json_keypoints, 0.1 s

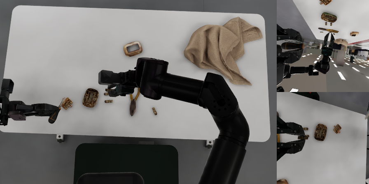R 434 58 67, 0 50 -87, 100 1 1, 11. L 327 249 183, 6 -100 -7, 17 -6 98, 18. Camera 180 -61 1291, 20 0 -98, 2 -100 0
{"right": {"points": [433.4, -2.1, 171.0, 417.9, 57.5, 66.8, 449.2, 57.9, 67.1]}, "left": {"points": [320.1, 368.1, 191.7, 330.4, 247.5, 201.5, 323.8, 249.9, 164.0]}}

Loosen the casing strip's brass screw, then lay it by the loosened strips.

{"right": {"points": [448.2, -7.8, 162.5, 437.7, 35.0, 50.5, 457.6, 35.8, 50.7]}, "left": {"points": [316.3, 372.5, 197.0, 324.1, 252.4, 195.6, 320.8, 254.0, 175.9]}}
